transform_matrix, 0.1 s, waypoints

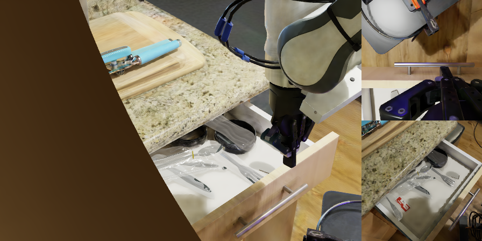R 260 -169 56, -9 6 -99, 57 82 0, 0. Camera 264 629 743, 19 -77 -61, -97 -23 0
matrix: -0.816 0.571 -0.088 0.260 0.568 0.821 0.057 -0.169 0.105 -0.004 -0.994 0.056; gripper: 0.000

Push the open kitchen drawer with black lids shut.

matrix: -0.819 0.566 -0.094 0.251 0.563 0.824 0.063 -0.161 0.113 -0.001 -0.994 -0.003
